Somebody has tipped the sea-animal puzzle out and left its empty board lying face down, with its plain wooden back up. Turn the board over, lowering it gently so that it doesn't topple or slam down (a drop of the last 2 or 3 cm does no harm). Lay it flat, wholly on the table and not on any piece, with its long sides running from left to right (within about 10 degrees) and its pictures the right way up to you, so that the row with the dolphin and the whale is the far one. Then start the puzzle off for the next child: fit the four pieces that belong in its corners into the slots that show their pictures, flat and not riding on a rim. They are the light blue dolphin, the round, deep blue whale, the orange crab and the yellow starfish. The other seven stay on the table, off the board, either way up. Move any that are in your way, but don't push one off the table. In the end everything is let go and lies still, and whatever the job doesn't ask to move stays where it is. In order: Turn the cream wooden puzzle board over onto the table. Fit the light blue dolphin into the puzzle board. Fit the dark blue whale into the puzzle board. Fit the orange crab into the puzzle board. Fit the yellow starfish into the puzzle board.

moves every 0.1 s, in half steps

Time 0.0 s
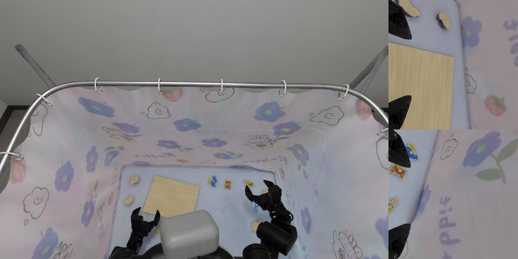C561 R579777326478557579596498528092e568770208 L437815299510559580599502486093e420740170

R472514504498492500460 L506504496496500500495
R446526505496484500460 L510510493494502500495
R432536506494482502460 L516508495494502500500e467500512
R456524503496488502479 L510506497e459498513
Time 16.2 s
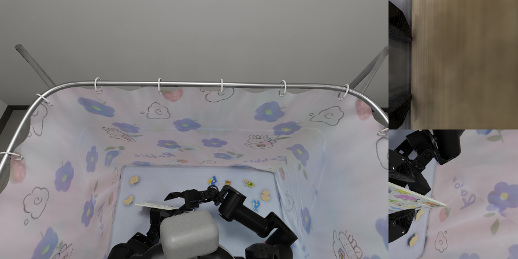C561 R464774295409540491486492599047e592759253 L457837306513567573599495487088e413758189

R515510553518520507500e509510455 L510494567504488498500
R513510545518520507500 L506494562502488498500
R508504526510512505500 L504496538502494500500
R507516516506510502500 L502494532502496500500e498514528
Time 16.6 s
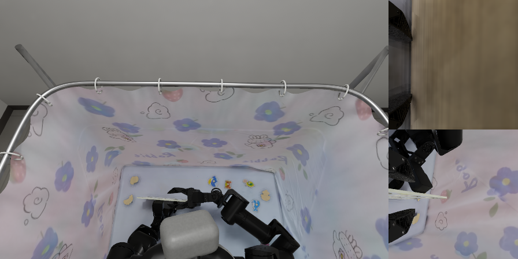C561 R466775303407537504497482598047e594760247 L459837315509566574600495492088e419763195

R506518526510512499500 L502498534502494500500e496516532
R505516514506506500500 L500494530
R502516506502502496500 L501496516
R502524506499502492500 L501498512500498500500
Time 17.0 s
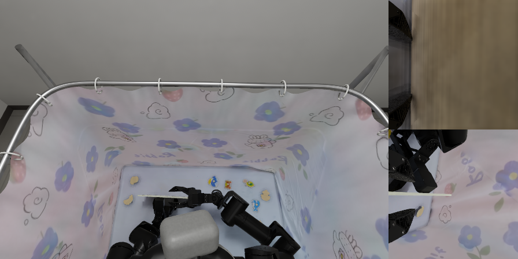C561 R467779306408538511502477597047e594760245 L459837319507566575600495495088e418765199

R498520506499502492500 L501496512
R498514506 L501496512e487502515
R498510504502500496500 L501496508e483500513
R500512504502502494500 L499496508
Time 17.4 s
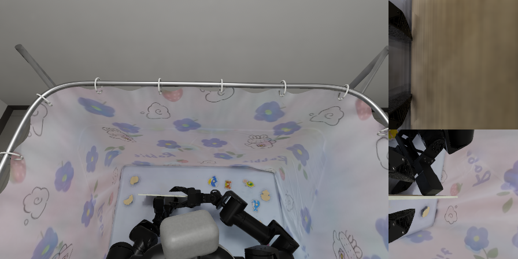C561 R467783307410542512503477597047e593761247 L459837320507567574600495495088e417766201

R498508504500502494500 L500496506
R496504502500500496500 L500496506
R496504502502500496500 L500496506
R498504502 L498498504
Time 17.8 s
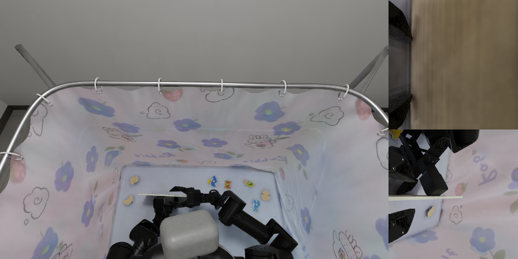C561 R467785307412546513503478597047e592761248 L459837320507566575600495495088e416766201

Le488498505
R498496500 Le488498505
R498496500
R498496500
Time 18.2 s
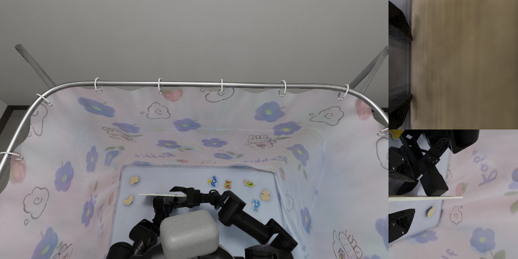C561 R467785307412546513503478597047e592761248 L459837321506566575600495496088e415765202

R498496500
hold
hold
hold
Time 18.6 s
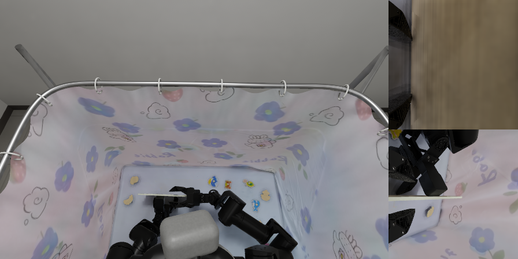C561 R467785307412545513502477597047e592761248 L459837321507566575600495496088e415765201

hold
hold
R494500500500500500460 L500490470
R486500501500500500460 L498480442
R488500501500500500465 L501486446
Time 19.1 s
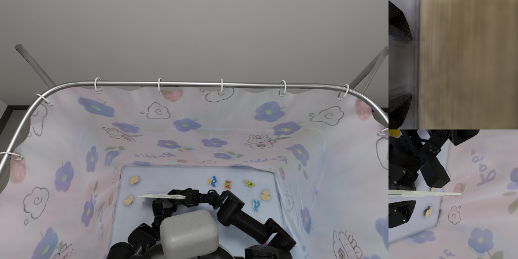C561 R465784307412545513502477597011e591761248 L458834314506566575600495496088e413762197

R496502502500500500484 L495484446
R500504502500500500495 L488474441
R502504500498500500495 L489482451
R502504500498500498495 L477476459500502502500
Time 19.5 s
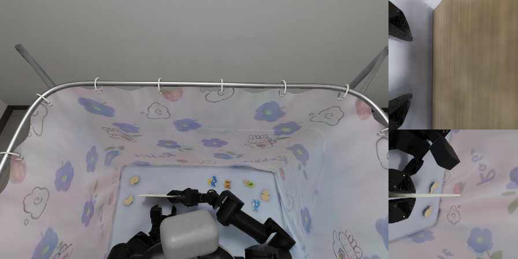C561 R464784307412545513502477597006e591761249 L457831306507566575600495495088e410756190

R502504500 L461464460502504504500
R502504500 L466474468
R502504500 L462474474500504502500
R502504500 L452464477502504502500
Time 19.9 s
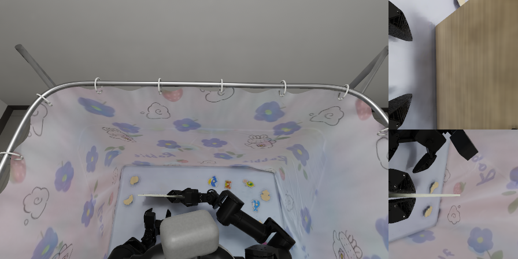C561 R464784308412545513502477597006e591761249 L449824299508565576600497493088e402747184

R502504500 L457470483502504504500
R530496500500506500495 L463476484500504504500
R560490500502510500495 L459472485500504504500
R570484502502512500495 L453468483502504504500
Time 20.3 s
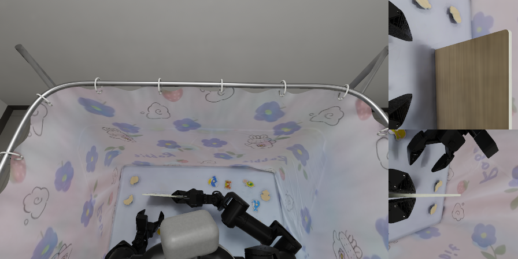C561 R472784308413546517507477597006e597758244 L441818296508564576599499490088e395738182

R568478500504512500495 L471482488
R568474496508510501495 L490496495
R566474492508510501495
R565482488508512499495e548456437
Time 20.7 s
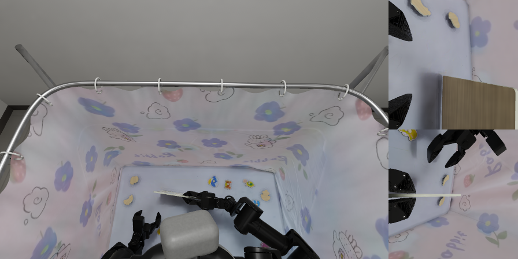C561 R485781307415546524513474596006e607752236 L438817295508564576599500489088e393734181

R565480484512510499495e548448435
R565484482512510499495
R567490480514508499495
R564496472516506499495
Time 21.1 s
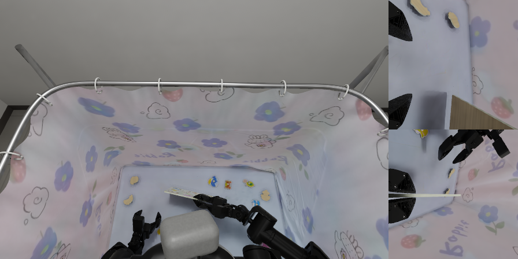C561 R501779304417543536521464591006e618736224 L438816295508564576599500489088e393734181

R564502468516506495495
R560512462520502495495
R553516457524498494495e520426465
R553528459520500493495e500462440
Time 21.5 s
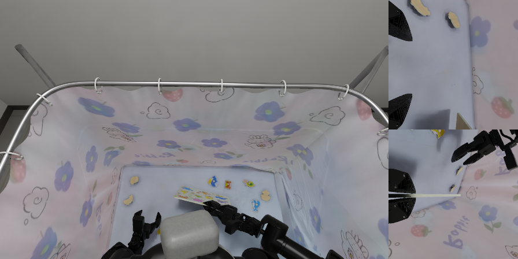C561 R512780298419540543520451585006e625719219 L438816295508564576599500489088e393734181

R552530461520498495495
R548534461524496494495
R540532469520496495495
R534534468520494497495
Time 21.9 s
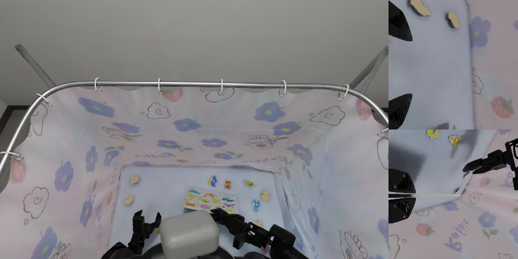C561 R522788289419536546514436575006e623717208 L438816295508564576599500489088e393734181

R534538468526492496495
R528538472520494497495
R527536476520494499495
R526542472526490498495
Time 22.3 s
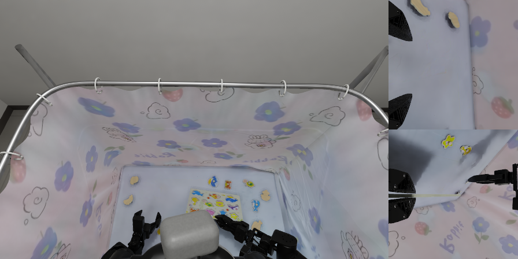C561 R528797283417530547508424564006e622719207 L438816295508564576599500489088e393734181

R523540477520492497495
R519538483520492499495e483538491
R517538483524490500495e479546491
R519542487522494501495
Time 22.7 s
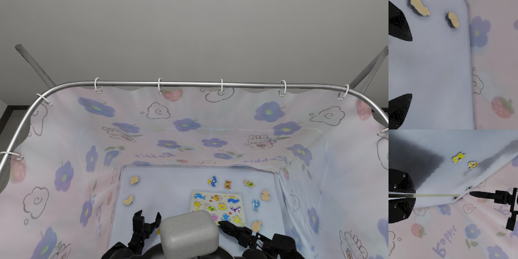C561 R533805278415526546503416554006e620725206 L438816295508564576599500489088e393734181

R510518497512496501495
R504514498508496501495
R504514498512496501495
R506518496510496501495
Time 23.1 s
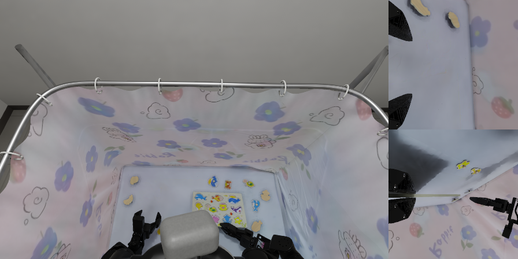C561 R535811276413522545501411546006e617730206 L438816295508564576599500489088e393734181

R502512498510496503495
R502510500508498501495
R500506498506498502495
R500506498
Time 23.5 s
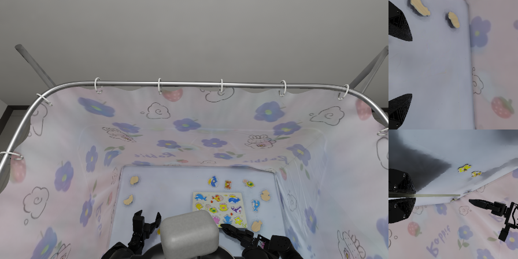C561 R536814275413520545500409541006e616733207 L438816295508564576599500489088e393734181

R500506498504498502495
R500506498506498502495
R500508496
R500504498
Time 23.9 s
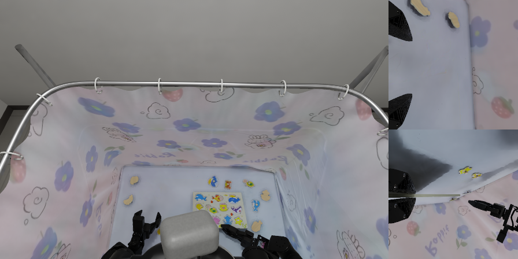C561 R537815275412518544501408538006e615735207 L438816295508564576599500489088e393734181

hold
hold
hold
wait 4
R498502502500502498540
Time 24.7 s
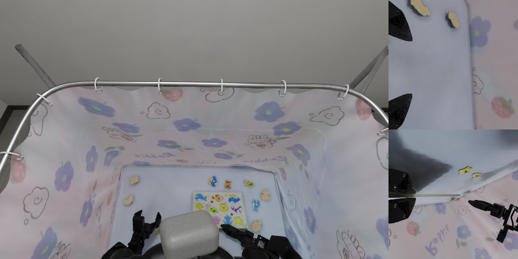C561 R537816275412518544500408539009e615735207 L438816295508564576599500489088e393734181

R498506504496504494540
R496510506491510491540
R496516506489514489540
R492516504485518487528
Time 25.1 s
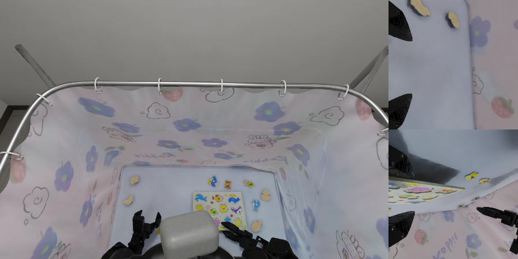C561 R537820276418529549496411546061e614734203 L438816295508564576599500489088e393734181

R490514507483520485517
R488510507483520487506
R489510509483520485500
R492512503483520485500
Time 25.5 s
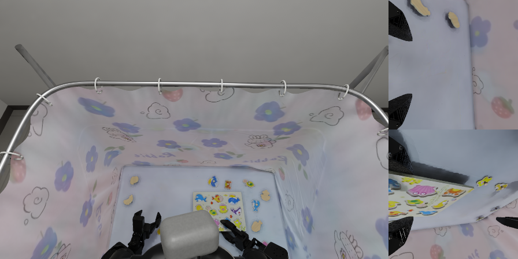C561 R536825278431546556492419558072e612731195 L438816295508564576599500489088e393734181

R496510498483520487500
R500512494483520485500
R498508496483520485500
R494500498490510493500
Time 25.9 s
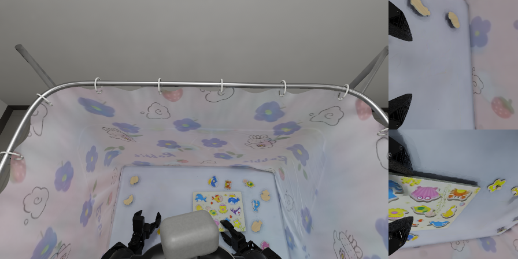C561 R537829277444560557492427568072e607730187 L438816295508564576599500489088e393734181

R494500498492510495500
R504508498487514489500
R496502496490512493500
R496500498491512491500
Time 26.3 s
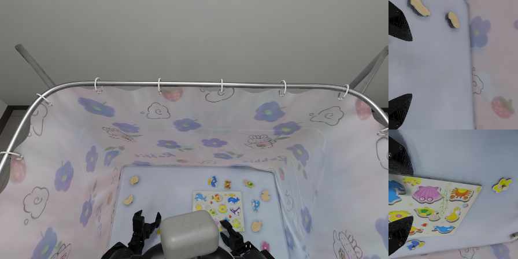C561 R537830276454569556493434575072e603730182 L438816295508564576599500489088e393734181

R502504496487516487500
R496498496490512493500
R496498498490512493500
R502502496487516487500
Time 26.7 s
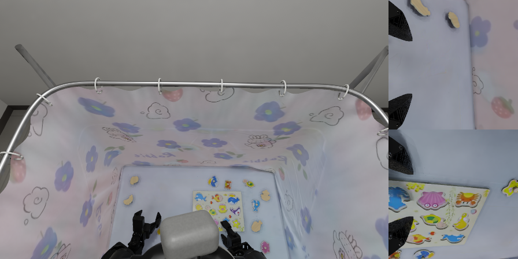C561 R538832274467578553495442581072e597732178 L438816295508564576599500489088e393734181

R494494500494510494500
R492492504
R500496506
R500496504
R500496504
R500496504
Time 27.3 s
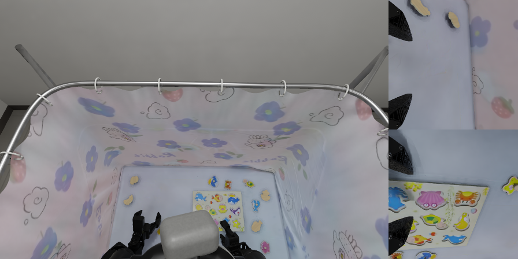C561 R537831274469579553496443582072e594733176 L438816295508564576599500489088e393734181

hold
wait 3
R503498488
R506496476
R517472487494512504500
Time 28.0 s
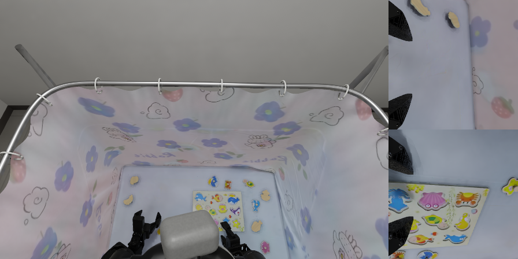C561 R538831273469579553497443582072e595731176 L438816295508564576599500489088e393734181

R528444506489522511500
R542446527489528513500
R556466533487530513500
R562482536487532513500
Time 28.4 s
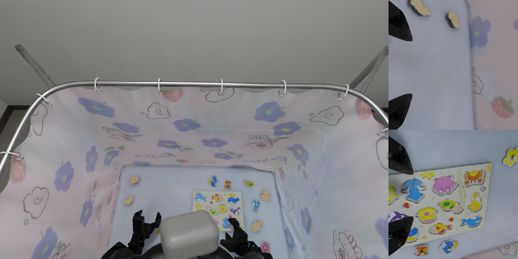C561 R547822277472582550521454586072e593728173 L438816295508564576599500489088e393734181

R565488540489532513500
R565492542491532513500
R567494544491532513500
R565498542491534513500
